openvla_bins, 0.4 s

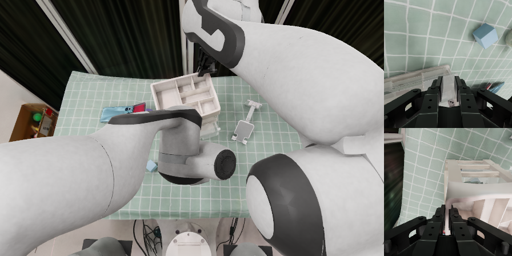R 32 -201 732, -27 44 86, 28 89 -36, 5. L -53 77 763, -40 -2 92, -91 10 -39, 19. Camera 848, 1 -38 -93

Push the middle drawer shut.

128 128 128 128 128 128 1 124 115 134 134 128 130 56
